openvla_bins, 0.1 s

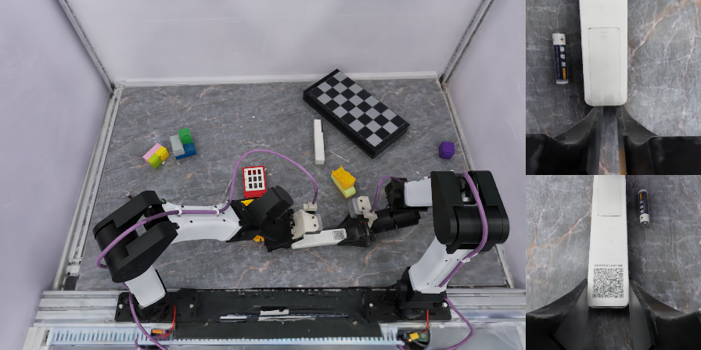R 206 162 979, -91 28 30, -10 -86 50, 36. L 68 178 973, 64 34 69, 9 86 -51, 13. Camera 955, -3 -49 -87

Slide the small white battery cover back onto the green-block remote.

128 123 120 127 131 125 28 123 125 124 131 129 127 95
